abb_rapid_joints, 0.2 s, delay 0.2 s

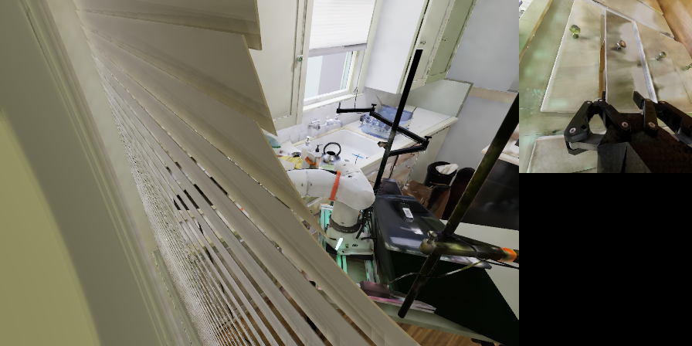R joints 15 87 0 -112 -86 106 98, 249 -175 -256, 10 -97 -23, -24 20 -95, 65. Camera 178 866 938, 20 -81 -56, -97 -24 0
MoveAbsJ [15.2,86.8,-0.5,-111.6,-86.0,106.2,97.7], vmax, fine, tool0;
g_MoveTo 65.5;

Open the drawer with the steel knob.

MoveAbsJ [13.1,88.6,-3.9,-110.1,-89.5,108.8,98.0], vmax, fine, tool0;
g_MoveTo 65.7;
